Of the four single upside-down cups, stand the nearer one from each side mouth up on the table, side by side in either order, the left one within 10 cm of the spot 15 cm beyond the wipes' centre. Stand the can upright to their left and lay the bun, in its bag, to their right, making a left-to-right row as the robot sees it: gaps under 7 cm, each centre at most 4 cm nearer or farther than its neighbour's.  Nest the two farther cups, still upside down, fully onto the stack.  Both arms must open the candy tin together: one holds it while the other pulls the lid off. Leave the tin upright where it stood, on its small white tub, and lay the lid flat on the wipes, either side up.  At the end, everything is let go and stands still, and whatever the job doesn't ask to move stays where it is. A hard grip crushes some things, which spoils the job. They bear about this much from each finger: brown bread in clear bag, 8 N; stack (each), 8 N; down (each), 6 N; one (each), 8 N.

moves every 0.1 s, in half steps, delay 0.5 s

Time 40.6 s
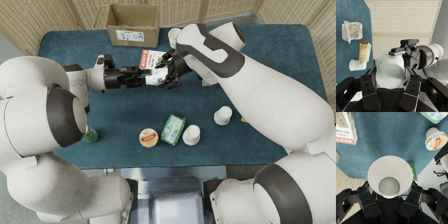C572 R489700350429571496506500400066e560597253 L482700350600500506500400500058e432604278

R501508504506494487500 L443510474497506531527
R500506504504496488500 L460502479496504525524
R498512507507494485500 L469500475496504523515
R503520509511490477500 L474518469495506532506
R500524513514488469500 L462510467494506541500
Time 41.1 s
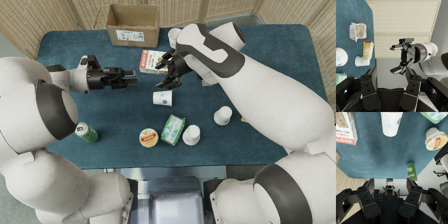C572 R489700350430571495507501400066e560597253 L468701349600505504505400501061e430603276

R496524512513488467500 L460498466495506538500
R500524513514488469500 L461510465495506538500
R503526514514488469500 L461516465493506539500
R503524514514488469500 L463510465494506541500
R500524513515488467500 L461506465496506540500
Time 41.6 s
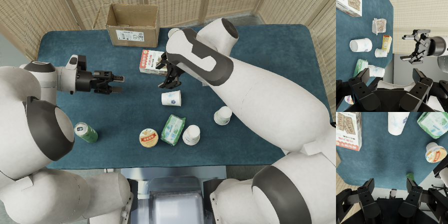C572 R490704351445583497516508402066e559597254 L457703342594534499534406503085e432599263

R500524513515488467500 L460508466495506538500
R501524515515488467500 L460510466493506539500
R501524515516488468500 L460508468493506539500
R502522516516488468500 L462508467496506540500
R501522515516488468500 L460508466495506538500
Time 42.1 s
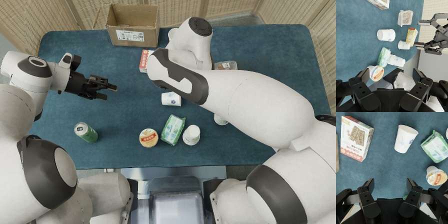C572 R491710354470595505531514406066e556598256 L447705333576564492565424504085e436597246

R501522515516490468500 L460510466496506540500
R501522515516490468500 L458508467496506540500
R501522515516488468500 L458508467496506540500
R499522515514488469500 L458506467495506538500
R501522515516488468500 L458506469495506538500
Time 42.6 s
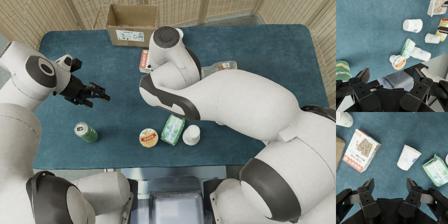C572 R492715357498598517547516413066e553599261 L437707324549586485587451503085e442598233

R499520515516488468500 L457520465496504536500
R499520513515490471500 L454534462497504531500
R498514511508494482500 L464532473499502520500
R500512511510492481500 L471536481501502508500
R502512512512490476500 L471544481
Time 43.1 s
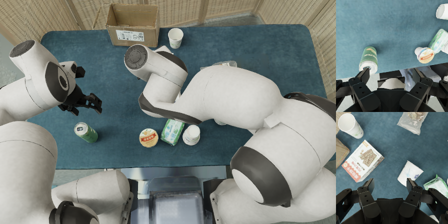C572 R493721360525591533562512422066e549602268 L425709315512597478599488498085e449600223

R496514508512494481500 L473546480501500502500
R494532513510492481500 L485524495
R503538520511490477500 L498498507
R500536513509494484500 L500494504
R493530509504498494500
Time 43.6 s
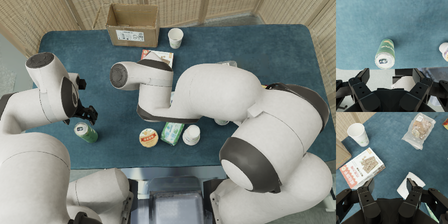C572 R493725362539580545570505429066e544605274 L416719307500597477600499497085e452601221

R499514513
R501522508
R497526503501500497500
R496518506
R496514508
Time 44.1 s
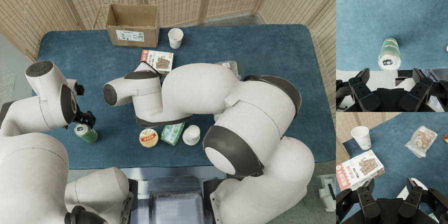C572 R493732364546572552574501433066e539610280 L415720307499597477600500497085e452601222

R498516507
R500518506
R497514503
R497508503
R497502503
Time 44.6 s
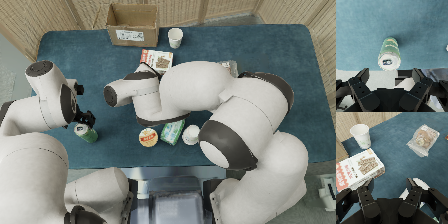C572 R493736365547571552574500433066e537612283 L415720307499597477600500497085e452601222

R497502503
R496502501
R496502501
hold
hold
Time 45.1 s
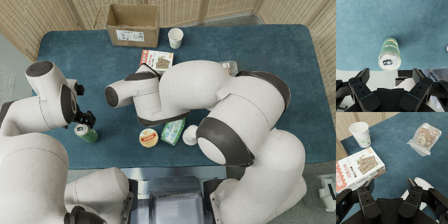C572 R493739366547571552574500433066e536613284 L415720307499597477600500497085e452601222

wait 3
R501500497498502505509
R502500495494506513509
R509496490491510521506
R513492489488512526500
R510492486485514529500
R509494484484516532500
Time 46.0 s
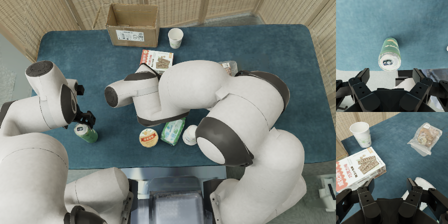C572 R493739366547572552574501432069e537613284 L415720307499597477600500497085e452601222

R509494484486516531500
R509492484486514531500
R508492482485514529500
R507492485484514532500
R509494484486514531500
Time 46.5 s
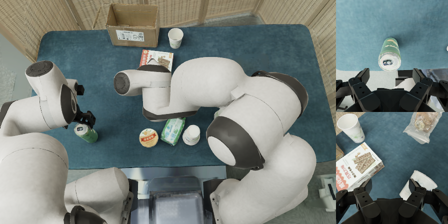C572 R495738364533586539563510423075e543609282 L415720307499597477600500497085e452601222

R509494484486514531500
R508492482486516531500
R504490483484514532500
R507490485486514531500
R505492485487514533500
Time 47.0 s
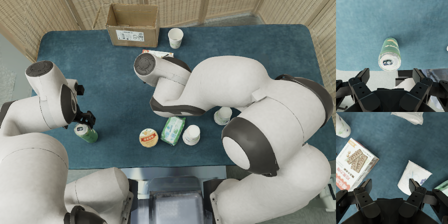C572 R496737361511596524547516413075e550605278 L415720307499597477600500497085e452601222

R504492483487514533500
R506492483487514533500
R506490487486514531500
R505490485486514531500
R505490485487514533500
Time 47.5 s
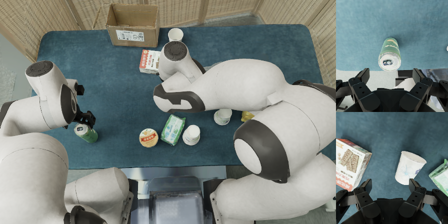C572 R498735358486598512529516406075e555603275 L415720307499597477600500497085e452601222

R506488487488514532500
R507490485488514532500
R505492485488514530500
R506502487492510520500
R507510489497504510500
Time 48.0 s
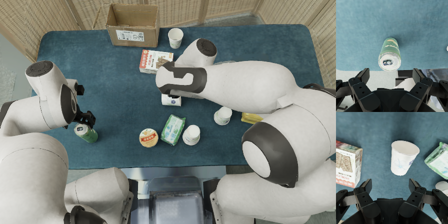C572 R499734355460592504511509401075e558602273 L415720307499597477600500497085e452601222

R502514489
R504512492500502504500
R506512493500502504500
R506512493498502507500
R506510493498502505500
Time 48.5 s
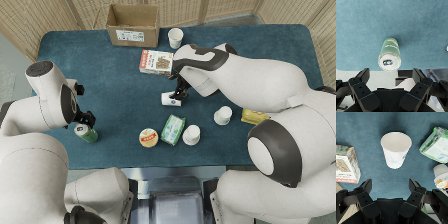C572 R501733352442582501500501400075e561602273 L415720307499597477600500497085e452601222

R503504497
hold
hold
hold
hold
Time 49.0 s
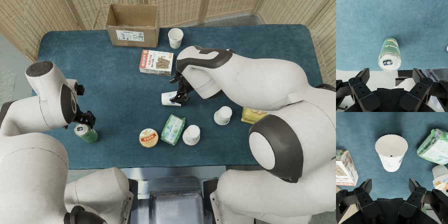C572 R503737351439579501498499400075e562602274 L415720307499597477600500497085e452601222

R501518497500500500488
R502536495500498500488
R501534497500498500492
R499528503
R498518507
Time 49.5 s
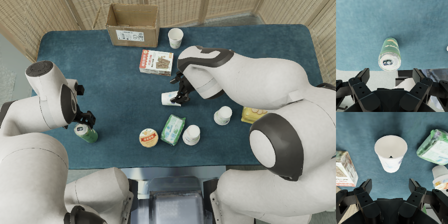C572 R503737351439579501498500400075e562603276 L415720307499597477600500497085e452601222

R498524501
R501522502
R501514504
R499512503
R498516501
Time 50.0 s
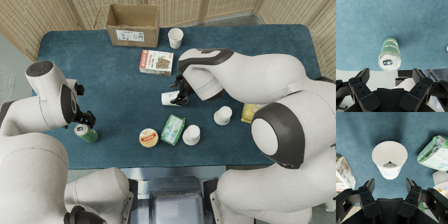C572 R503743350439579500499500400063e564605281 L415720307499597477600500497085e452601222

R499518503
R500514504
R499508503
hold
hold
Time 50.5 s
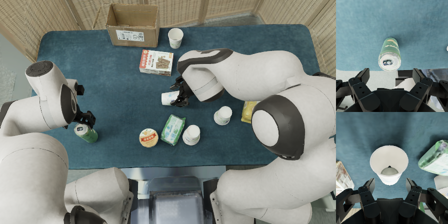C572 R503748350439579500499499400063e565607285 L415720307499597477600500497085e452601222

hold
hold
R501508502
R501512502
R501510502
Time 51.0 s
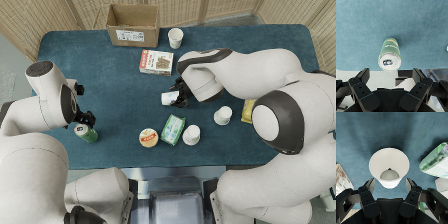C572 R503749350439579500499499400063e566609287 L415720307499597477600500497085e452601222

hold
hold
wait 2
R498502501
R500504500
R500504500
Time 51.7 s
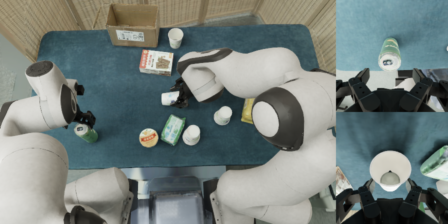C572 R503751350439579500499499400063e566610288 L415720307499597477600500497085e452601222

R500504500
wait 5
R500504500
R500506500
R500506500
hold
hold
hold
R500502500
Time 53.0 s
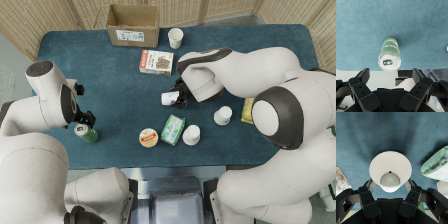C572 R503752350439579500499499400063e566610289 L415720307499597477600500497085e452601222

R500506500
R500504500
hold
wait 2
R500506500
R500508500
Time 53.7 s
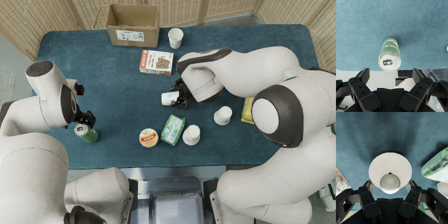C572 R503753350439579500499500400063e567611290 L415720307499597477600500497085e452601222

R500508500
R502506499
R502504499
R502504499
hold
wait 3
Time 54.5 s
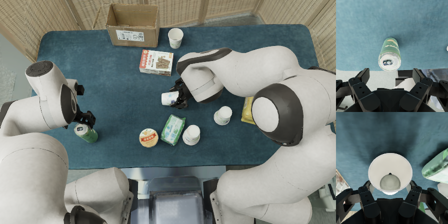C572 R503753350439579501499500400063e566610289 L415720307499597477600500497085e452601222

R502494499
R502486499
R502468499
R501456497
R500444496
R500440496
R500462496
R502486495
R502506493
hold
R500496500
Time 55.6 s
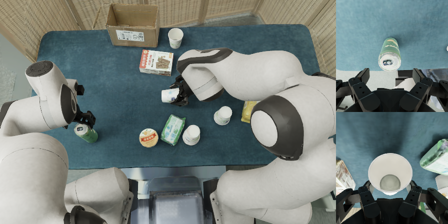C572 R503742351439579501499500400063e564606282 L415720307499597477600500497085e452601222

hold
hold
hold
hold
hold
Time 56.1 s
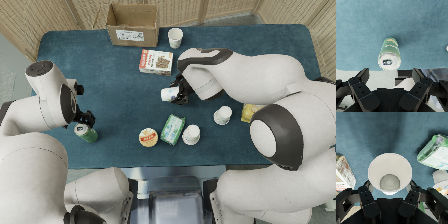C572 R503742350439579501499500400063e563604279 L415720307499597477600500497085e452601222

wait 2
R499498503504496494500
R497498503506492487500
R494498507509490479500
R492498507512486474500
R493498511515484471500
R495498510514484469500
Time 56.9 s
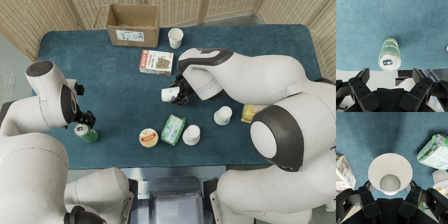C572 R503741350440580500500501400063e562604278 L415720307499597477600500497085e452601222

R495498510514484469500
R495498510514484469500
R496496512514484469500
R496496512514482469500
R494496513514482469500
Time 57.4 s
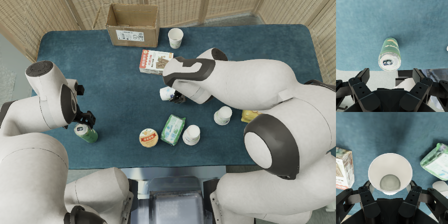C572 R501740352459591504515511402063e558603276 L415720307499597477600500497085e452601222

R492496514515484471500
R492496514517484470500
R495496515516484468500
R495496515516484468500
R491496516515484471500
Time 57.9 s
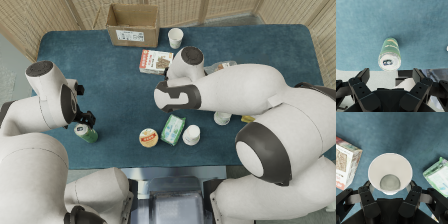C572 R500739354484598511536516408063e554603274 L415720307499597477600500497085e452601222

R488498515515482471500
R490498514514482469500
R488498515515484471500
R488498515515484471500
R490498514515482471500
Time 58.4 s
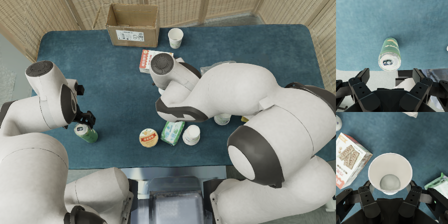C572 R498737357509597525554516418063e550604274 L415720307499597477600500497085e452601222

R488498513515482471500
R488498513515484471500
R488500513515484471500
R488510513510488481500
R489518511504494492500
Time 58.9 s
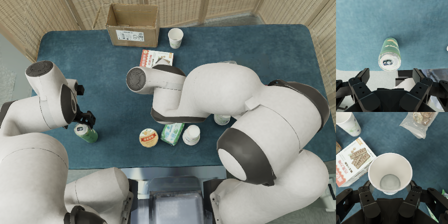C572 R497735360529587540571509430063e545605275 L415720307499597477600500497085e452601222

R493518511
R491514510501498497500
R489514506502496495500
R489516506502496495500
R489516506
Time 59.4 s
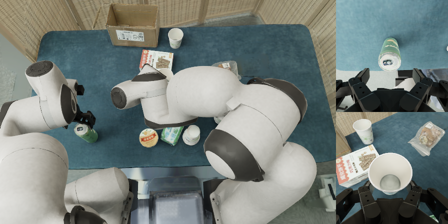C572 R494736363540575553579501439063e539608278 L415720307499597477600500497085e452601222

R493510505
R498506501
R497504499
R497504499
R497504499
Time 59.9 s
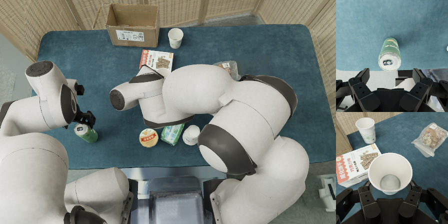C572 R493739365541573555581499441063e537611281 L415720307499597477600500497085e452601222

R497504499
hold
hold
hold
hold
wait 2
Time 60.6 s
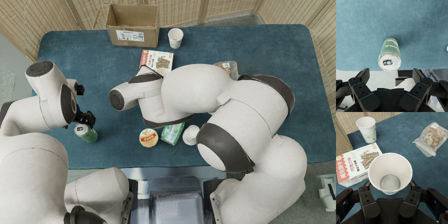C572 R493739365541573555581499441063e536612282 L415720307499597477600500497085e452600223

R500516500 L497516503
R500534500 L494534507
R499548503 L494550507
R499546503 L494550502
R499534503 L496540501
R498528501 L498536501
R498522501 L498528501
R499518503 L497522499
R501508502 L497508499500500500460
